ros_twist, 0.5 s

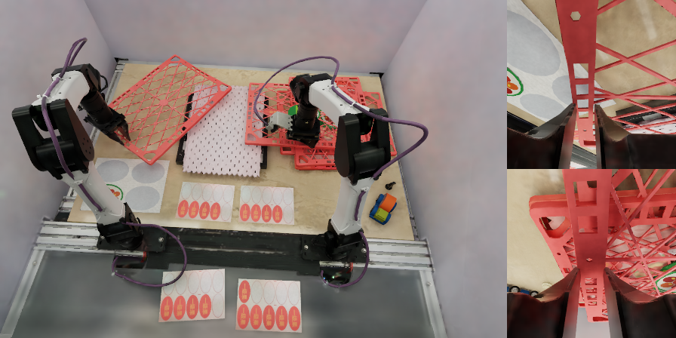R 340 -235 83, -5 -3 -100, 100 -1 -5, 25. L 303 384 96, -1 -1 -100, 83 -55 -1, 20. Camera -180 -47 867, 46 0 -89, 5 -100 2

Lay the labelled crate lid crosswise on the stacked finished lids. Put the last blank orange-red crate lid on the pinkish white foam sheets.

right_twist: {linear: {x: -0.004, y: -0.195, z: -0.012}, angular: {x: 0.00, y: 0.00, z: 0.01}}
right_gripper: {position: 0.008}
left_twist: {linear: {x: 0.058, y: -0.067, z: 0.001}, angular: {x: 0.01, y: -0.01, z: -0.84}}
left_gripper: {position: 0.006}
